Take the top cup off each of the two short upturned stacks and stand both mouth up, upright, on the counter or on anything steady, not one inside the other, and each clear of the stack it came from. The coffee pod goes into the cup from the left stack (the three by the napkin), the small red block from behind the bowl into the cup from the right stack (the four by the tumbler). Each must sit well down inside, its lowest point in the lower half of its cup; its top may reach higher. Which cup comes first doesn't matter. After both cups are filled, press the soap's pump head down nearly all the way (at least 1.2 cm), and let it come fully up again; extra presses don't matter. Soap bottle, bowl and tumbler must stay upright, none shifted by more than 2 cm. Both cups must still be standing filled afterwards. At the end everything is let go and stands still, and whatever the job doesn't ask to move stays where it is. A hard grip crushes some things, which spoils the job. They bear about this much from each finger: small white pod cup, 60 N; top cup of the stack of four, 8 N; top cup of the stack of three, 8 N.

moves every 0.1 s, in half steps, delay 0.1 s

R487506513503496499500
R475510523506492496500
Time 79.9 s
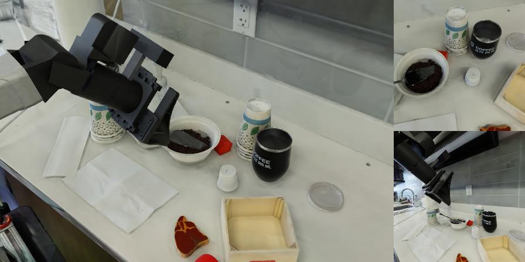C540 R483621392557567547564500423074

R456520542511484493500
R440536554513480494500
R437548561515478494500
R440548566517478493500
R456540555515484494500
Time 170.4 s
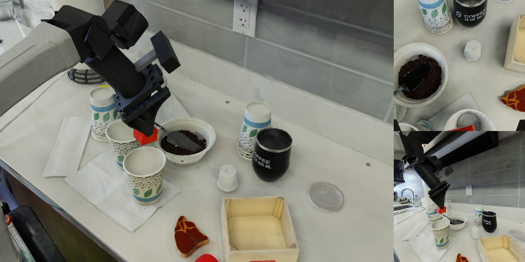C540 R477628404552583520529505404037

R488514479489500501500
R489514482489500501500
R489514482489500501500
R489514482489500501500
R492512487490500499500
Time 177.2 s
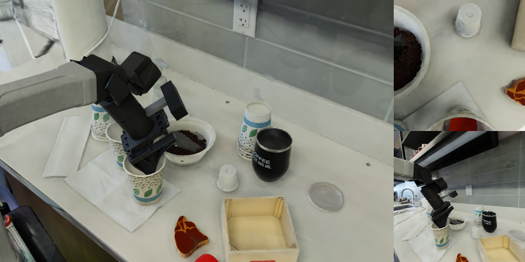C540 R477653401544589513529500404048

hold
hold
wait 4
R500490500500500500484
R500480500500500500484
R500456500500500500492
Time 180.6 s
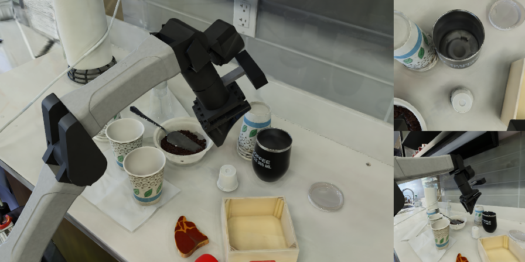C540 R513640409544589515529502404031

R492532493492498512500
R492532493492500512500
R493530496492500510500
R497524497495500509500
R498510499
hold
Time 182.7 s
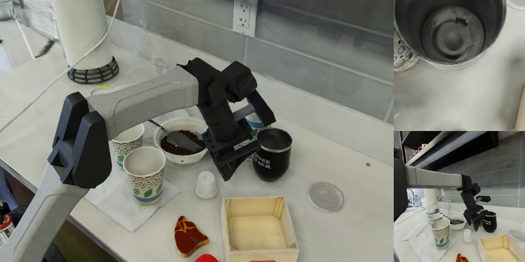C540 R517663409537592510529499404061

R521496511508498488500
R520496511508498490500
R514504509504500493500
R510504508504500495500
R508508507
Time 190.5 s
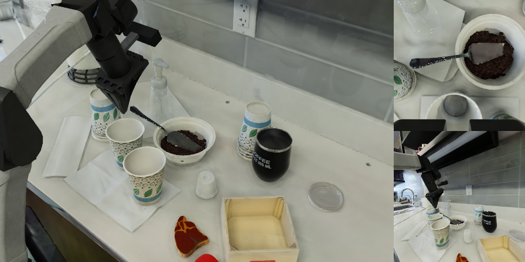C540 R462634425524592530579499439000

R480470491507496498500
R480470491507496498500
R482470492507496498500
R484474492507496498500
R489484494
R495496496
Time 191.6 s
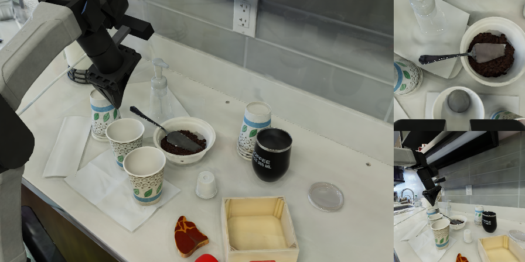C540 R459629424525591534581500441000

R501504503
R501504503
R501504503
R501504503
R501504503
R501504503
R501504503
R501504503
R501504503
R501504503
R501504503
R516506495497500501540
R532510487497500501540
R556516472500500500540
R577520460500502500529
R563510470503502499512
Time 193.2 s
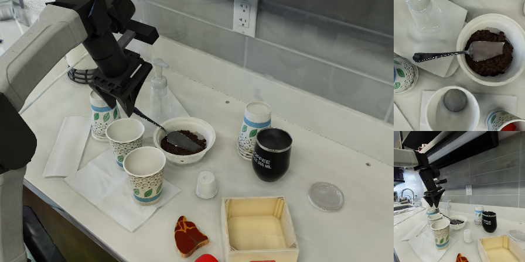C540 R463633421522592531581500442051

R565492477508500494505
R570490481511496493500
R573494476511496493500
R587502466508500494500
R588508464508498494500
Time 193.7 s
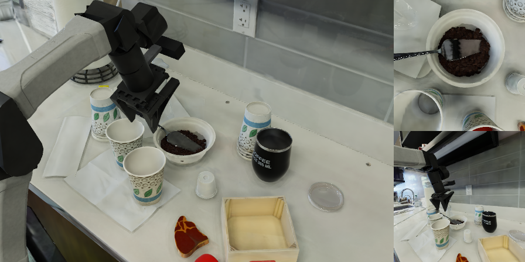C540 R475636414522593530580500440060

R582510469508496494500
R582518469506496496500
R580524468506496496500
R577526471506496496500
R559518482504496495500
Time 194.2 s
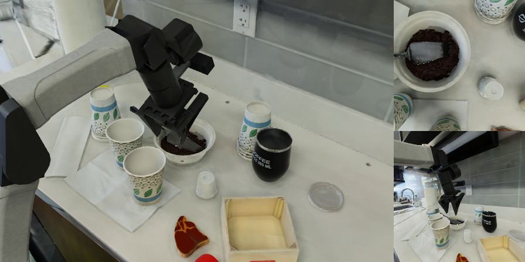C540 R489639405522592531580501440060

R551514486504496495500
R544514487506498496500
R542512487506498496500
R541514484504500495500
R539512486504500495500
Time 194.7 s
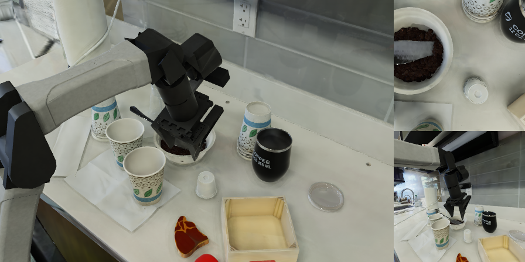C540 R496643401522592532581501441060

R535510491504500495500
R532510492
R532510492
R531510489
R530508491
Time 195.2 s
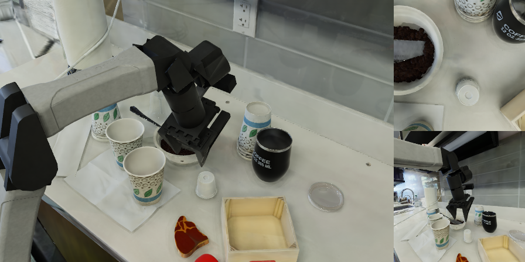C540 R499644399522592532582501442060

R525506494
R522504497
R519502500
R518502498
R518502498
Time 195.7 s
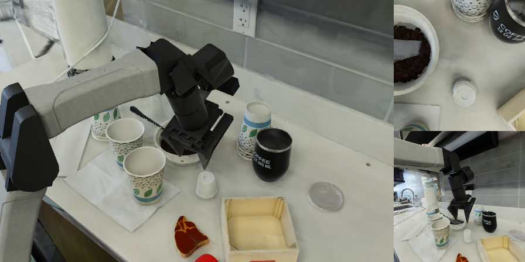C540 R500645398522592532582501442060

R518502498
R515502499
R511502499
R506502502
hold
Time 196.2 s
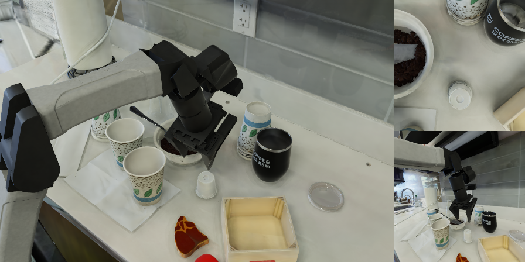C540 R503645398524591533581500441060

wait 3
R503508505
R505516510503500499500
R511532518503500497500
R515544524504500495500
R521550532505500491500
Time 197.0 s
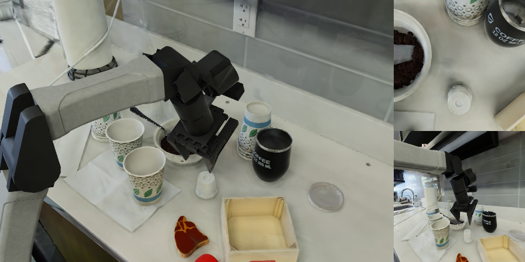C540 R504649399523591533581500441060

R526552536508502490500
R521534532507502492500
R518532534504502493500
R514528532504502493500
R508526526
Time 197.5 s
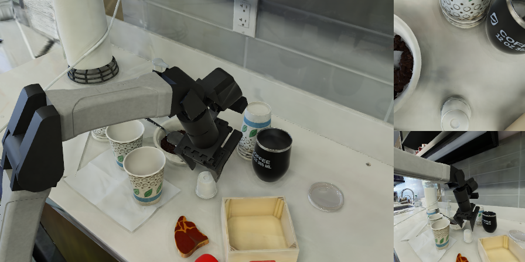C540 R507658402526590535581499442060

R502530520500502500500
R501526515
R499524515499504502500
R496518511
R494518511497504503500
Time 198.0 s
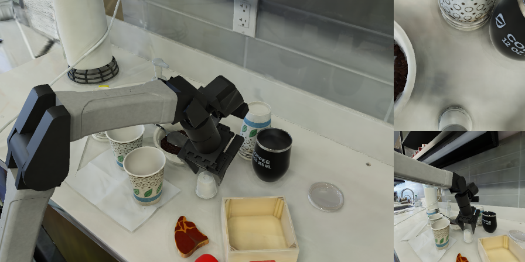C540 R509664404526590535582499442060

R494518511
R493520508496504505500
R493520508496504505500
R494516506497504503500
R494508506
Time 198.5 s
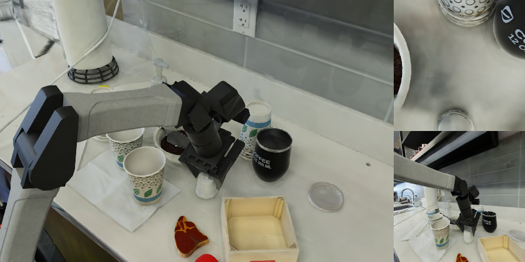C540 R509667404524591534582500442060

R494502506
R494500506
R494500506
R494500506
hold
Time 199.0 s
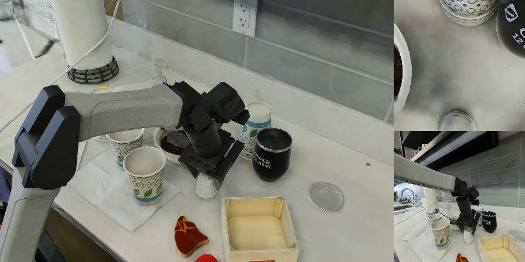C540 R508668405523591534581501442060

hold
R503500497
R504500495
R504500495
R503500497
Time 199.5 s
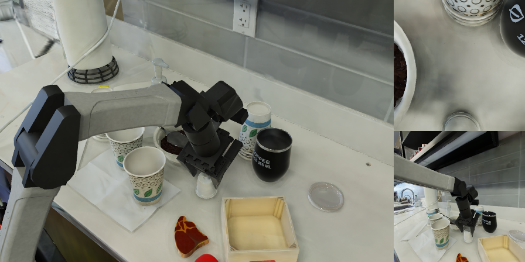C540 R507668406523591534581501441060

hold
R503500499500500500495
R501500498500500500495
R501500498500500500493
R501500498500500500493
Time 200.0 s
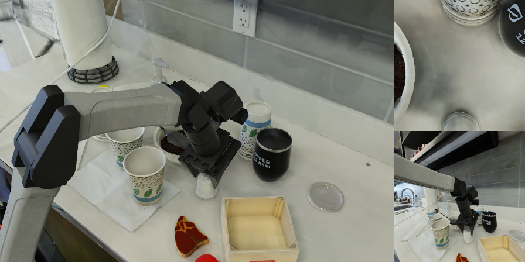C540 R508668405524591534581501441053

R501500498500500500495
R501500498500500500493
R500500500500500500493
R500500500500498500493
R500500500500498500493
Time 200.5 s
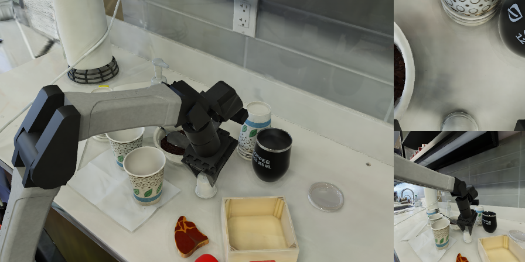C540 R508668405524591533581501441037

R500500500500500500493
R500500500500500500493
R500500500500500500495
R500500500500500500495
R500492500501500498507
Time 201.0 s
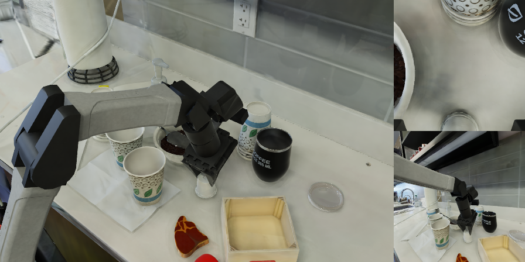C540 R508668405524591533581501441032

R500484500503500497500
R500462500504500493500
R498440499508500488500
R493408502512500483500
R489376503516500476500
R475350511516500476500
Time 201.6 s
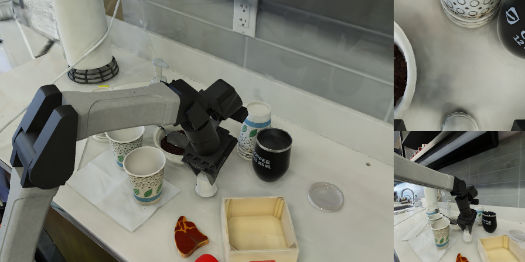C540 R508665406525590535581500441032

R462342519516500478500
R440350535511500487500
R425360542506500494500
R412382536502502501500
R405406525497504508500
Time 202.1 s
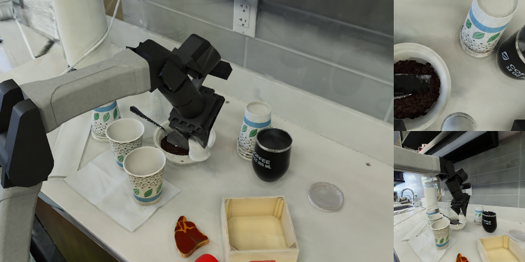C540 R502643414534584542582495443032

R412436511492506510500
R410458505489508513500
R407472507489508515500
R411484506487508515500
R410490505489508515500
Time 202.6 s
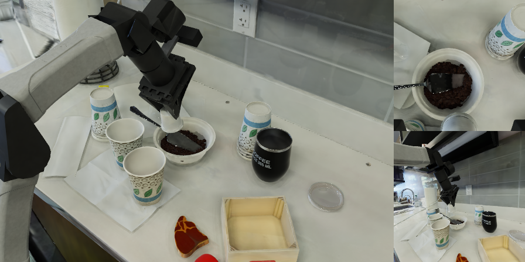C540 R486631420531585542583497444032

R410492504489508513500
R413490500490508511500
R434488497493506508500
R443484494496506505500
R452480492497508503500
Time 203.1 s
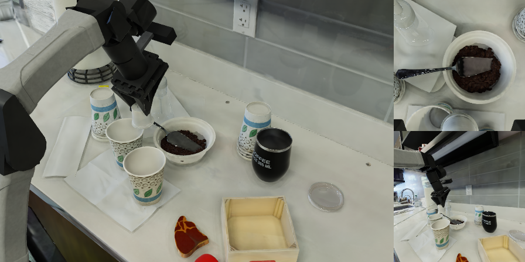C540 R471633424525590536583499444032

R452480492497506503500
R453478490
R461478491
R468476489
R470476488
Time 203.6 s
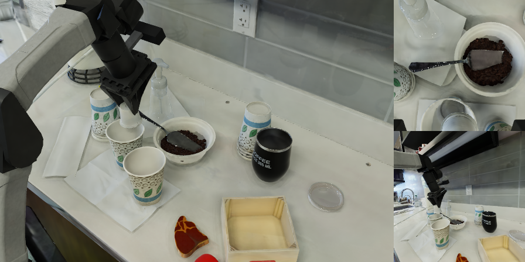C540 R465633426524591534582500443032

R468476487
R467476485501504503500
R470476483
R475476481
R479476480
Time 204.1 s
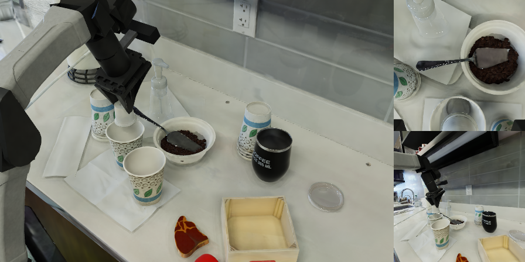C540 R462633427523591533582500442032

R484474480
R484474480
R484474480
R483474482
R487474483
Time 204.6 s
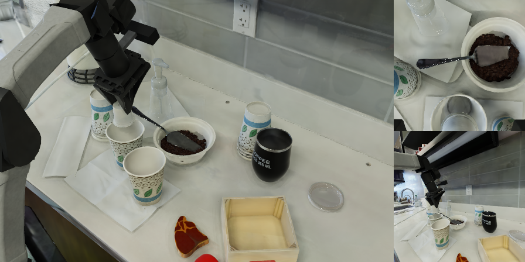C540 R461633426523592532581500442032

R489476488
R496484492
R500492500
hold
R503502505
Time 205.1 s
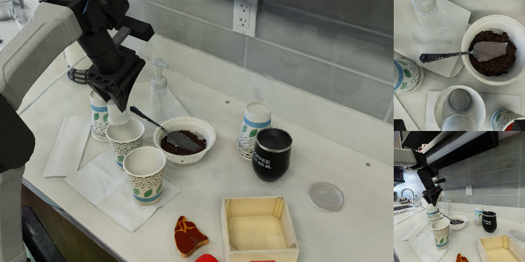C540 R459630424523591533581501441032

R503502505
R503502505
R503502505
R503502505
R503502505
R503502505
R503502505
R503502505
R503502505
R501504504
R501506503
R501508503
R501506503
R504516508496500501500
R507524511493500502500
R508534515492500504500
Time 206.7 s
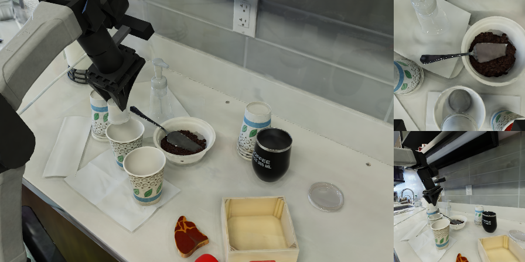C540 R459630424524591533581501441032

R509538518492500506500
R508542515494500504500
R509546516496500505500
R506548513
R504556508496500505500
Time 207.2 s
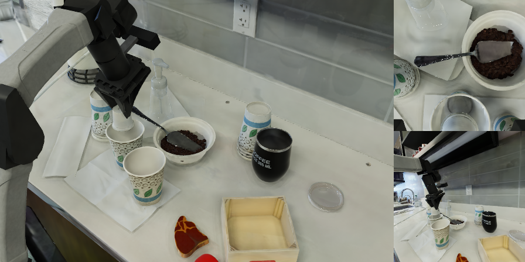C540 R460637427522593529581499441032

R503558505
R503552505
R503546505
R503534503
R503518505508500501500
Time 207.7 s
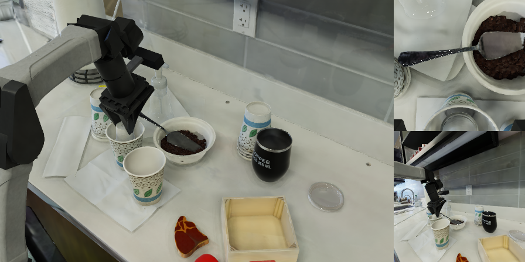C540 R460650427519595523581498441032

R503502505511500499500
R501496503511500499500
R501498498508500501500
R499500496506500500500
R497500495506500500500
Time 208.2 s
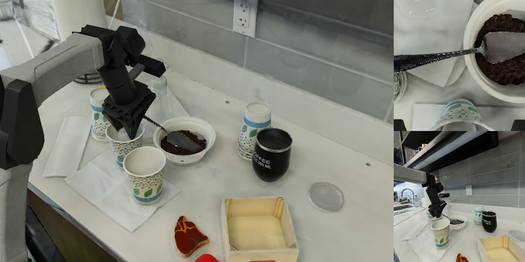C540 R461654428519595524581498441032

R497502495506500500500
R498496493508500501500
R497488495508500501500
R497482495509500499500
R497478495509500499500
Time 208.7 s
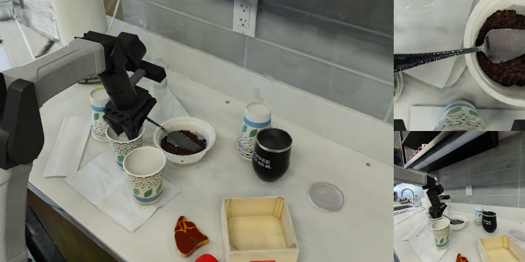C540 R461657428519595523581498441032

R498478493508500501500
R496480492508500501500
R498482493506500500500
R497488497
hold
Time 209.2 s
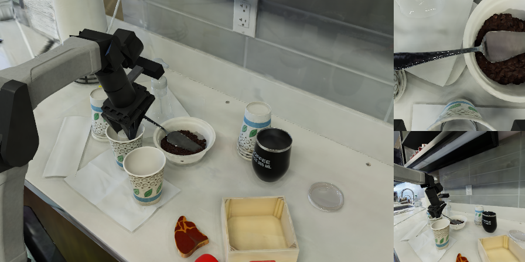C540 R461655427520594526581499441032

R500506500
R500506500
R498506499
R500506500
R500506500
R500504500
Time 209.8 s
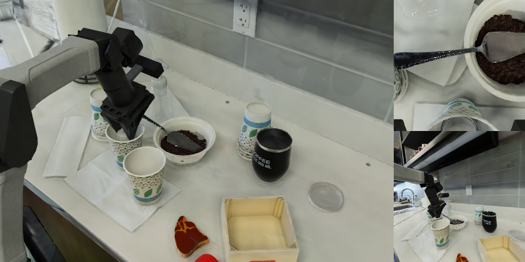C540 R460654427520594527581500441032

R500504500
R500504500
R500504500
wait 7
R500504500500500500514
R500504500500500500512
R500504500500500500507
hold
hold
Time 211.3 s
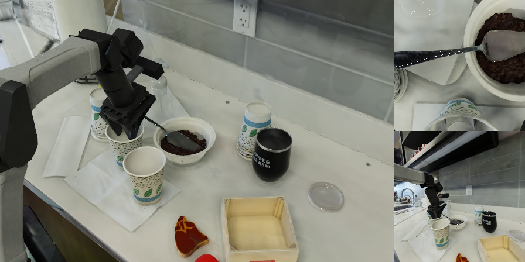C540 R460655427520594527581500441042

hold
hold
hold
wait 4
R500490500500500500460
R500480500500500500460
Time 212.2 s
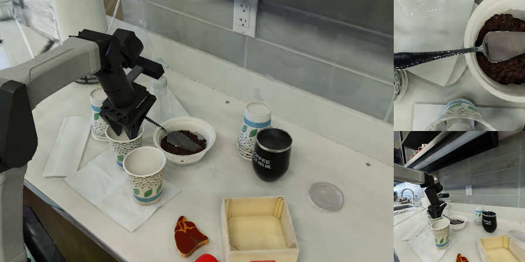C540 R461655428520594527581500441037

R500456500500500500470
R500430500500500500492
R503404503503498499500
R504394499503498499500
R503404499503496497500
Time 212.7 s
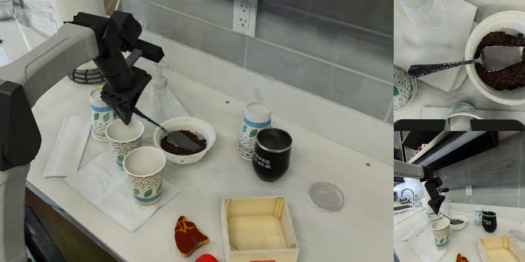C540 R462643431522592532581501441000

R501416498506494494500
R496446501512490489500
R495464509520488485500
R495476521530486480500
R501458536546484471500
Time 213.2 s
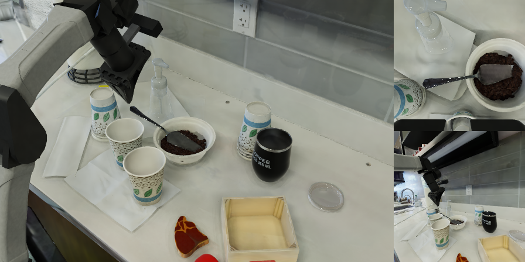C540 R464633433526588540582502443000

R504440552558482465500
R503432566566482461500
R504430575568480462500
R506432578566480461500
R506428576563482464500
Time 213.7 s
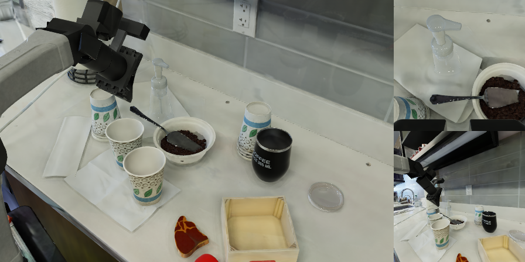C540 R464634438534571562586503449000

R504424569558484465500
R501420559553486469500
R497422547545486473500
R495426539539488477500
R494432532534490480500
